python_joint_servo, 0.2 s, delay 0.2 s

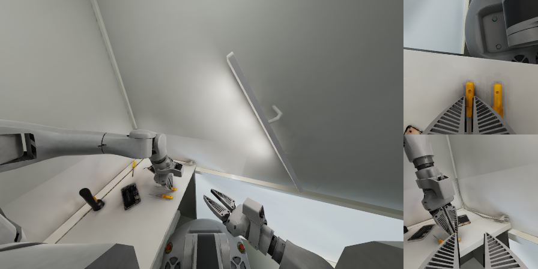R joints -129 -12 0 -136 10 1 36, 173 -12 120, 70 70 -15, 68 -71 -17, 40. L joints -13 65 105 -137 -7 62 -55, 276 197 30, 13 -2 -99, -98 16 -13, 9. Base. Camera -118 27 597, 86 -1 -51, 0 -100 0
right.servo_j([-2.251, -0.215, 0.007, -2.368, 0.176, 0.019, 0.626])
right.gripper.move(0.040)
left.servo_j([-0.234, 1.128, 1.840, -2.386, -0.115, 1.090, -0.961])
left.gripper.move(0.009)
base.move(0.000, 0.000, 0.000)

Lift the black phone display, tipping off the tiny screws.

left.servo_j([-0.228, 1.128, 1.842, -2.386, -0.111, 1.090, -0.954])
left.gripper.move(0.028)
